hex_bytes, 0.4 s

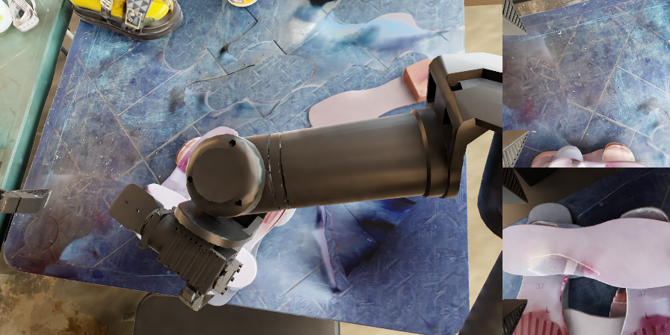R -124 628 48, -3 100 -2, 56 3 83, 108. L -454 553 177, 14 95 27, 89 1 -46, 108. Camera 703, -13 94 32, 99 14 0

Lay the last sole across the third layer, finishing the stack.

7D489A70280380386A009800800800800800800000
